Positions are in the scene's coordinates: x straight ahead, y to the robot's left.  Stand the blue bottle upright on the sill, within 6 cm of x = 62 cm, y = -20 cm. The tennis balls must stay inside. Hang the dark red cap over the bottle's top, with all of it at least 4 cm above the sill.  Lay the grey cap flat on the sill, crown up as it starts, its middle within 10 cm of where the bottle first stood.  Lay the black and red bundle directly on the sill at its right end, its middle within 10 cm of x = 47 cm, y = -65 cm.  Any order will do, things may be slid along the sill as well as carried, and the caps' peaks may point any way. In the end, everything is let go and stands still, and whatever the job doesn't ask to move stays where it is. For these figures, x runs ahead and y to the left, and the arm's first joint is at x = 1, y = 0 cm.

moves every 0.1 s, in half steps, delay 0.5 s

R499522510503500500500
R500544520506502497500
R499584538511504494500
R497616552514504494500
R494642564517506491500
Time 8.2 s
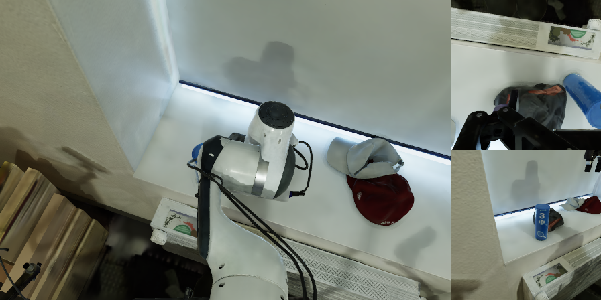C564 R514740349491600500402492517088e499654231

R492656569517508491500
R492662572518508490500
R492662575520508491500
R492650572517508491500
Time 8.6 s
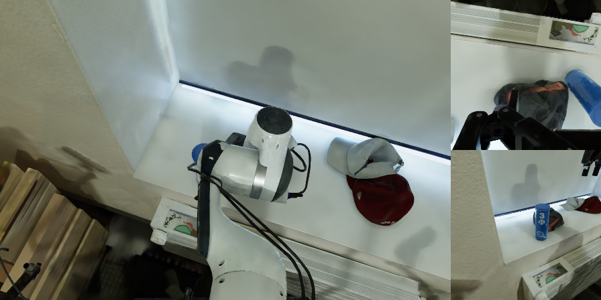C564 R515746352493600504402492517088e499654233

R493640568515508493500
R494610558514506494500
R497586550511506494500
R498550534507504496500
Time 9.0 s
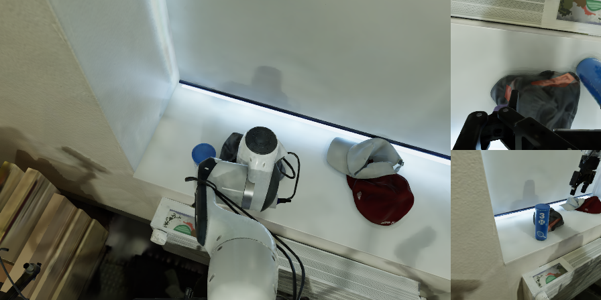C564 R514768361497599514402495519088e499654245

R496522524
R498502520
R498494517
R499494516
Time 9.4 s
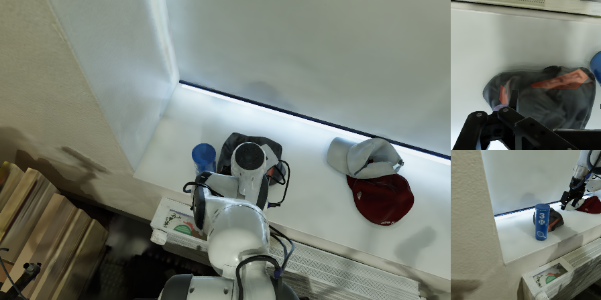C564 R514788369501598521402497521088e500656262

R497494514
R497496511
R499500507
R500502503
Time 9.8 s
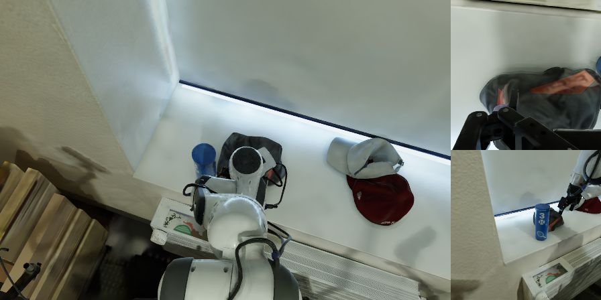C564 R514794371503597523403497522088e500658268

R501504501
R501504501
hold
hold
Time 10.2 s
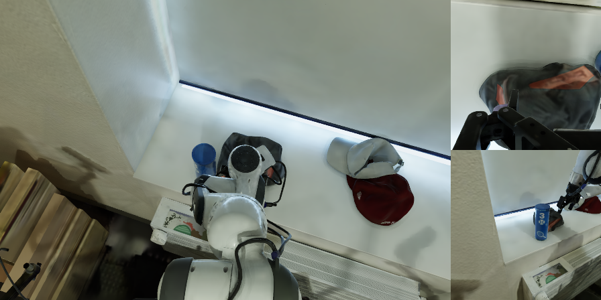C564 R513793372503597524403498523088e499658268

hold
hold
hold
hold
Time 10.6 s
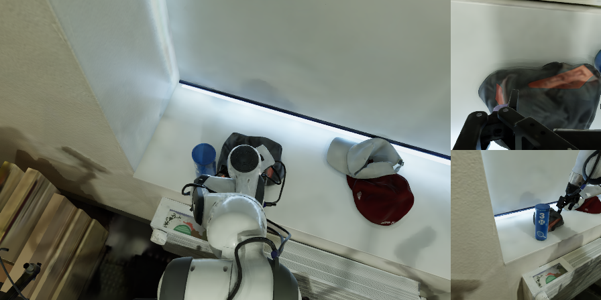C564 R513793372503597524403498523088e499658268

R507520501493498502500
R513542504487498502500
R511568503489498503500
R509586503490496502500
R506596503494496503500
R504600504
R503598508
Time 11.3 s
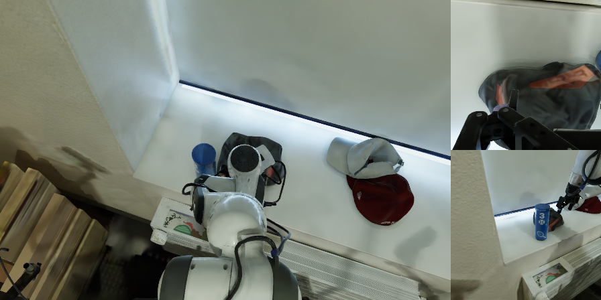C564 R514794373503597523403498523088e499659270

R503594511
R506568531
R511544549
R516520568500500503500
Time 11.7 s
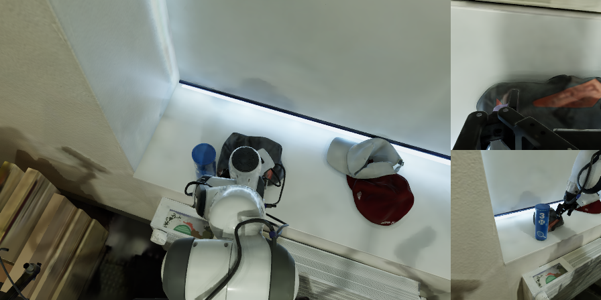C564 R515805372504598519403499523088e500663278

R519506576500502503500
R520502577499504504500
R523502577497506506500
R526502577497508506500
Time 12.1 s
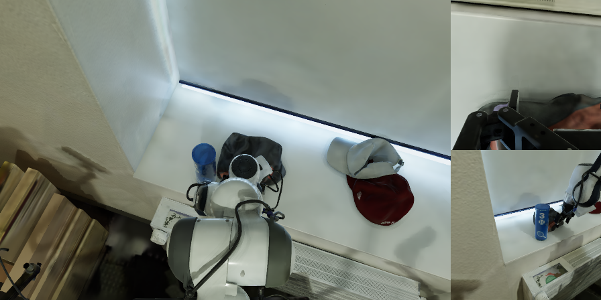C564 R515818373504598519402500522088e500669288

R527504579497508506500
R527506579497510506500
R526506580497510506500
R526506580496510507500
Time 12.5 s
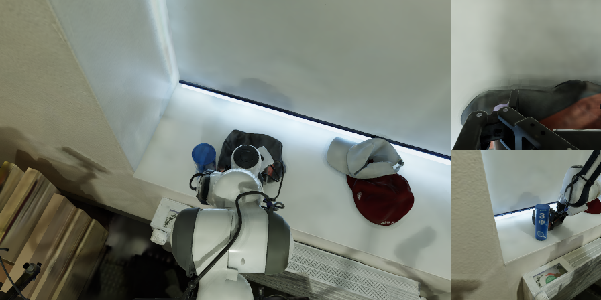C564 R517819384504598520403500523088e501674294

R527506581496510507500
R526504574496510507500
R524504570499510507500
R515504548499508507500
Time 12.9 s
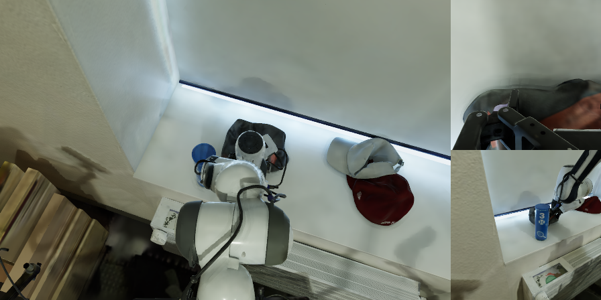C564 R520819394505598520403500525088e502678298

R509504528497506509500
R502502513496506507500
R500500506496504507500
R499498501496504507500
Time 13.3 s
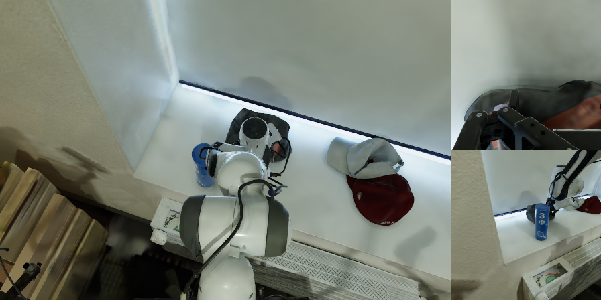C564 R525819406506598520404500528088e503684304

R499496499496504507500
R500496500499504507500
hold
hold
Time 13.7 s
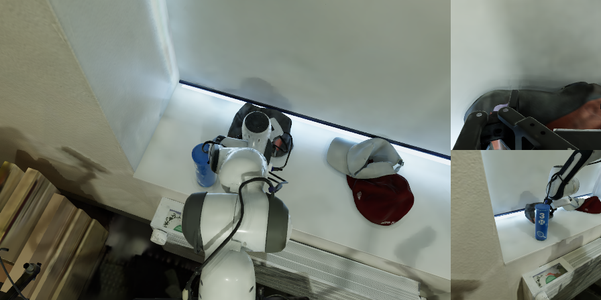C564 R526820410506598520404500529088e503688306

hold
hold
hold
hold
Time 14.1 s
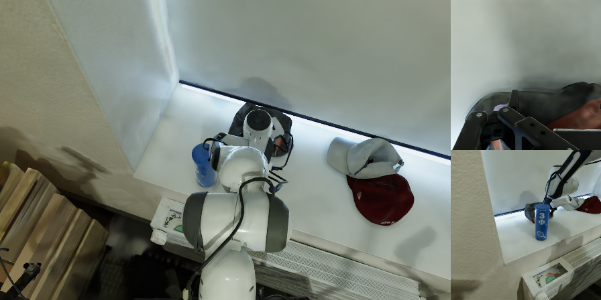C564 R526820411504598519405498532088e504688306

hold
hold
hold
hold
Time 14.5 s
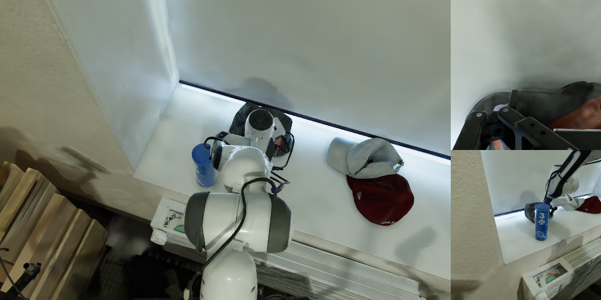C564 R527820411503598519405497532088e504688306

R493482482
R487466465
R485422458
R483380454
R475340451497500500500
R466316446493502499500
R454310442490504499500
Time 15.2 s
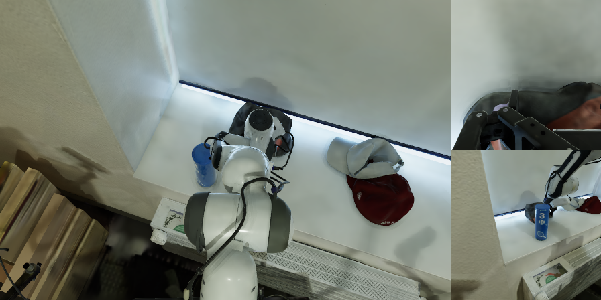C564 R526820411503598519405497532088e504688306

R444314440486508497500
R431330436483512498500
R425344437483514498500
R401390433483514495500
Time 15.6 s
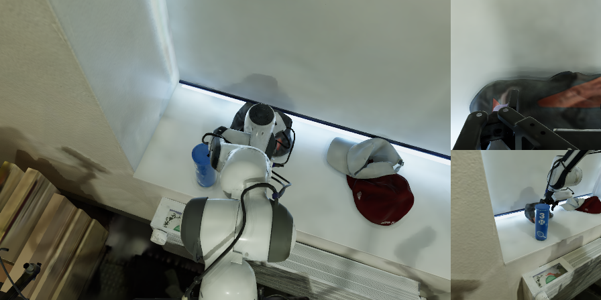C564 R525809409501598519405495531088e504681301

R378430430483516495500
R370472431484516493500
R370498431484514493500
R400508440487512493500
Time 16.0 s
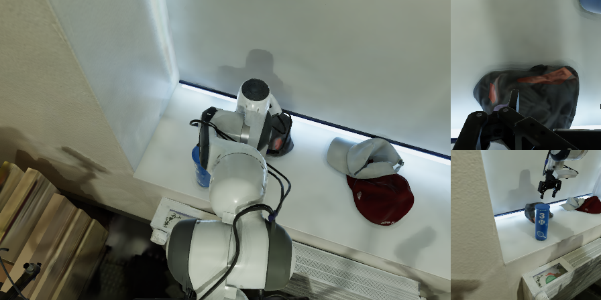C564 R516780404499599514405494532088e500668287

R430508449490512493500
R472504465496510493500
R498500476498508493500
R512498481500508492500
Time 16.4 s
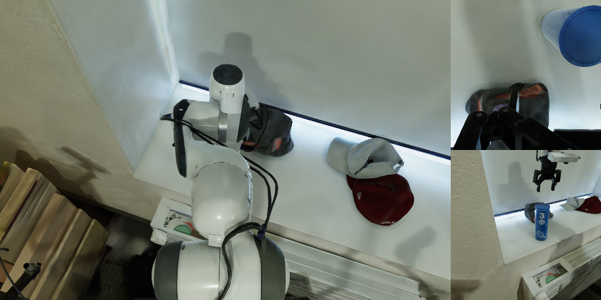C564 R494765395497600505407495537088e496662277

R515498484500506492500
R515498484500506492500
R514498486500506492500
R512498487501506493500
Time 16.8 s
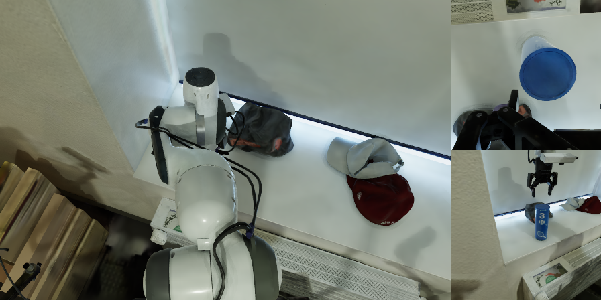C564 R481766389496600500408497539088e493662276

R507498490501504496500
R503498494
hold
R499502504
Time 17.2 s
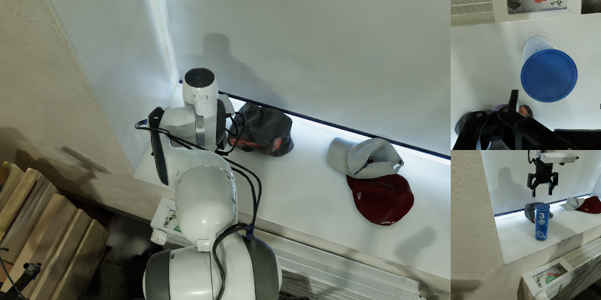C564 R481766389497600500408498540088e493661275

R499502507
R499504507
R499502507
R499502507
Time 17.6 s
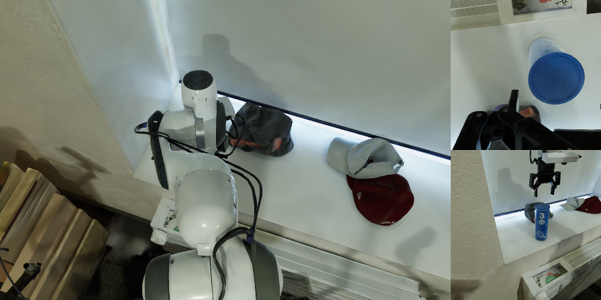C564 R483766387500600500409500542088e493661273

R499502507
R499502507
R500504506
R500504506
R500504503
R500504503
hold
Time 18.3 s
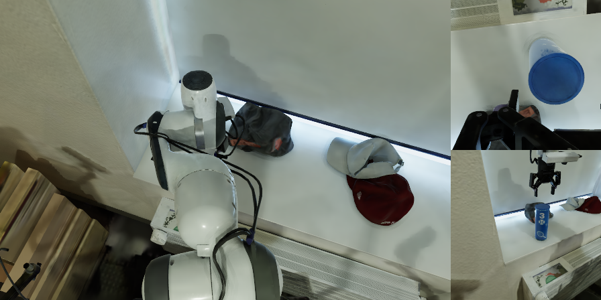C564 R482765387500600500409500542088e493660273

hold
hold
hold
hold
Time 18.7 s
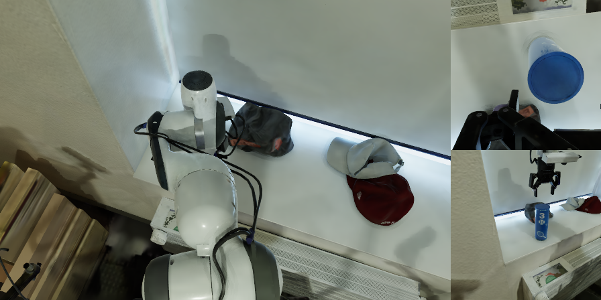C564 R482766387500600500409500542088e493660273

R496518502
R493538502
R492556500
R490568499
R493570496
R494568494
R494564494
